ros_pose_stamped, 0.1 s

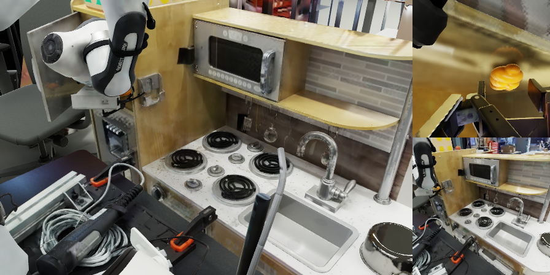R 548 446 211, 72 37 -59, -52 85 -10, 56. Camera -10 -490 650, 60 62 -51, 72 -70 0
pose: {position: {x: 0.5475, y: 0.4460, z: 0.2115}, orientation: {x: -0.263, y: 0.851, z: 0.079, w: 0.448}}
gripper: {position: 0.0556}

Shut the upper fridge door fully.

pose: {position: {x: 0.5084, y: 0.4300, z: 0.2325}, orientation: {x: -0.253, y: 0.869, z: 0.093, w: 0.416}}
gripper: {position: 0.0496}
